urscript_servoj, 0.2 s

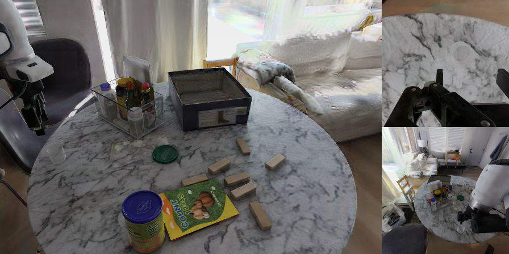R joints 17 3 4 -138 0 143 55, 465 179 143, 0 2 -100, 58 82 2, 72. Camera 226 -515 573, 67 46 -58, 58 -82 1
servoj([0.2964, 0.0469, 0.0643, -2.4055, -0.0004, 2.4883, 0.9608])
rq_move(49)

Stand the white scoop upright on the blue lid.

servoj([0.3058, 0.1803, 0.0558, -2.3841, -0.0590, 2.5938, 1.0460])
